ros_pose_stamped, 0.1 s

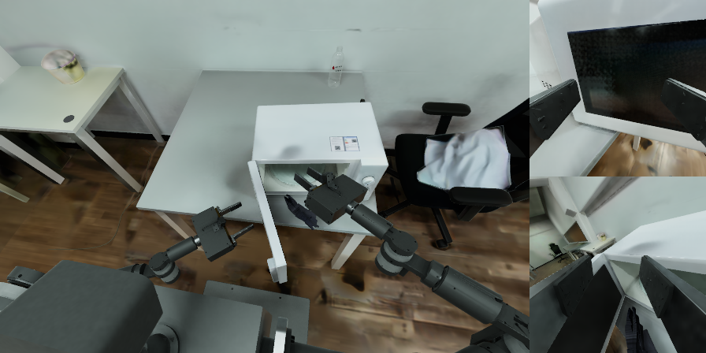R 526 -184 1044, 62 78 -14, 70 -62 -34, 48. L 431 6 901, 63 -78 0, -78 -63 1, 86. Base. Camera 129 -187 1642, 53 17 -83, 18 -98 -9
right_pose: {position: {x: 0.5264, y: -0.1835, z: 1.0444}, orientation: {x: -0.728, y: -0.204, z: -0.530, w: 0.384}}
right_gripper: {position: 0.0482}
left_pose: {position: {x: 0.4309, y: 0.0055, z: 0.9009}, orientation: {x: 0.639, y: -0.303, z: 0.637, w: 0.306}}
left_gripper: {position: 0.0860}
base: {forward: 0.0000, left: 0.0000, turn_left: 0.000}

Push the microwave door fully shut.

right_pose: {position: {x: 0.5388, y: -0.1666, z: 1.0682}, orientation: {x: -0.729, y: -0.219, z: -0.541, w: 0.358}}
right_gripper: {position: 0.0464}
left_pose: {position: {x: 0.4316, y: -0.0353, z: 0.9028}, orientation: {x: 0.640, y: -0.302, z: 0.637, w: 0.305}}
